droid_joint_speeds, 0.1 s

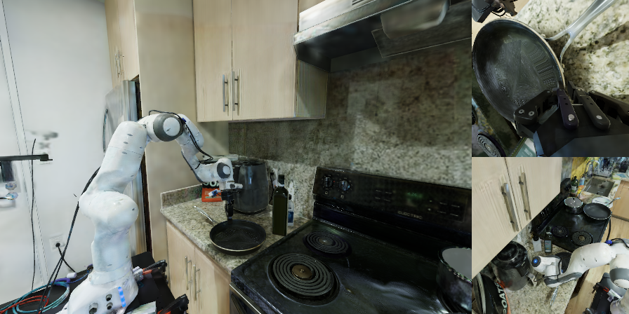R joints 18 23 -5 -115 -19 124 49, 542 59 36, -15 -33 -93, 40 84 -37, 16. Camera -36 -738 541, 61 78 -15, 79 -62 -1

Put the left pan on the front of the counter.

[-0.01, 0.00, 0.02, 0.03, 0.01, -0.04, 0.00, 0.42]
